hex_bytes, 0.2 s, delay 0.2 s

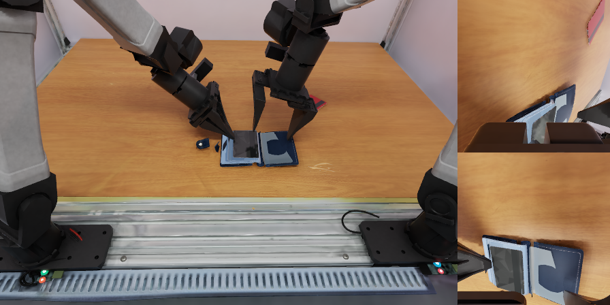R 99 367 426, -27 96 -2, 96 27 -2, 74. L 11 394 441, 74 67 -5, 67 -74 6, 0. Camera 425, 2 71 70, 100 -2 0

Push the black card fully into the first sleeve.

80B7F681F81380E7FF0027F17657F0826803808FF0
